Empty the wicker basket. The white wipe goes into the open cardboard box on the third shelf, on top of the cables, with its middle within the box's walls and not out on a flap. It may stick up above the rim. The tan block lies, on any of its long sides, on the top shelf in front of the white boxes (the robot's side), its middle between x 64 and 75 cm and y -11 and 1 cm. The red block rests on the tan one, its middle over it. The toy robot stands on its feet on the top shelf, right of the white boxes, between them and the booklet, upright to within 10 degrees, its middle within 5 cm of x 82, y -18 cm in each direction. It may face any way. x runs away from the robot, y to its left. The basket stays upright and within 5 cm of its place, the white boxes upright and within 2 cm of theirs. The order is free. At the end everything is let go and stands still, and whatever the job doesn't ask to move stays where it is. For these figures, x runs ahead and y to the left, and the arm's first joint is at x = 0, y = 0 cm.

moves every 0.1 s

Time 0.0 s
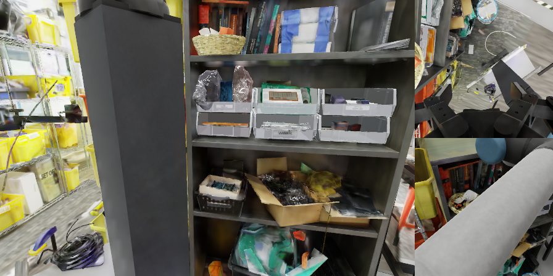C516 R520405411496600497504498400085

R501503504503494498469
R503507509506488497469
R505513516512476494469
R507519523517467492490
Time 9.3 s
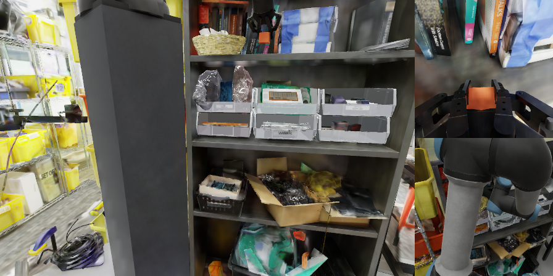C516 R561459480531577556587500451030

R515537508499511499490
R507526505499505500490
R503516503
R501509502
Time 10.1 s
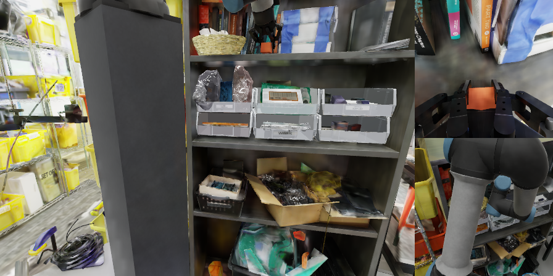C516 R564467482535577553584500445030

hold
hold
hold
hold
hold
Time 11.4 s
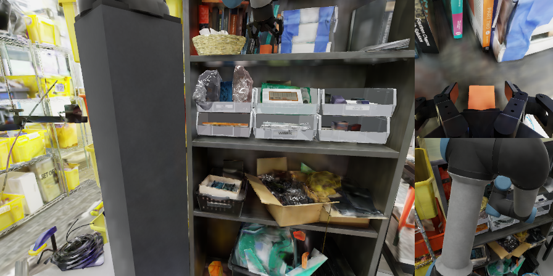C516 R561463479534577554585499448068

R460458469504463498500
R456462475505452497500
R454466482506446497500
R454470487506442497500
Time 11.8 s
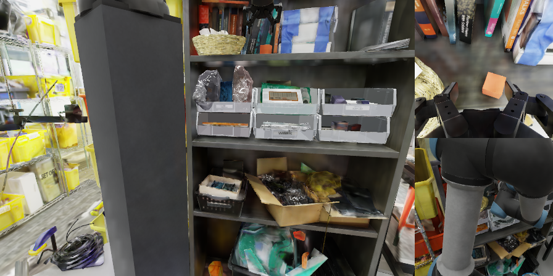C516 R551454473513575565598499481068

R454472490507441497500
R453473492507440497500
R451475498508439497500
R449478503508439497500
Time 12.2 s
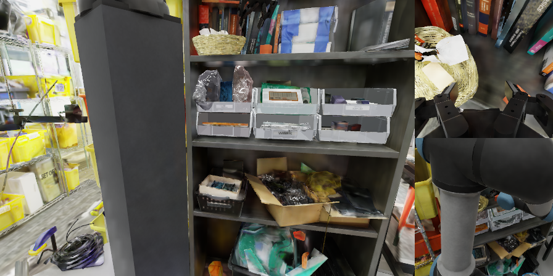C516 R540449471481572566595496532068

R446481508508439497500
R444484512508439497500
R447487513507445498500
R452490513506451498500
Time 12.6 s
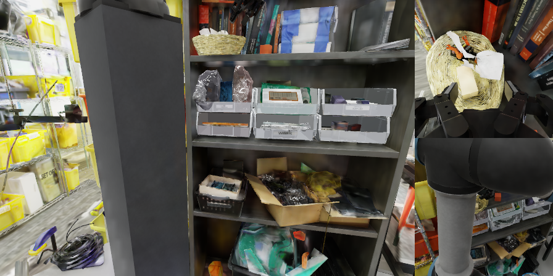C516 R527445474452570553568491573068

R466493509504465499500
R478496506503478500500
R488498503502488500500
R494500501501494500500
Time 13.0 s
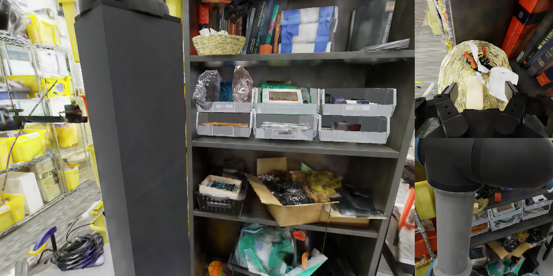C516 R521443476441569543550488586068

R497500500
hold
hold
hold
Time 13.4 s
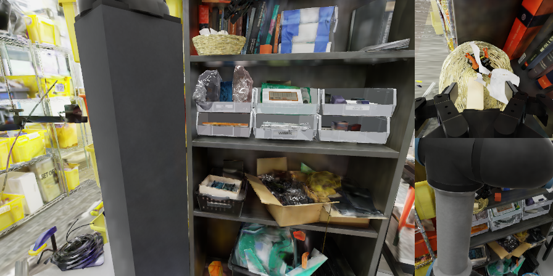C516 R520443476441569542548488587068

hold
hold
R492510506500500501517
R484519512500499501517
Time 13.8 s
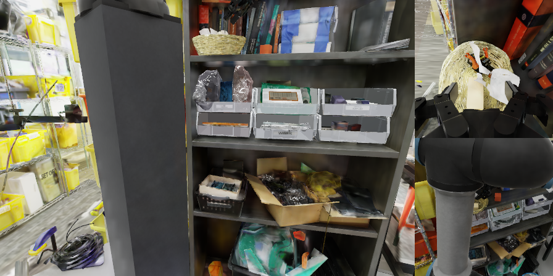C516 R520444476440569542548488587068

R474529519501499501517
R467537523501499502516
R469534521
R472530518
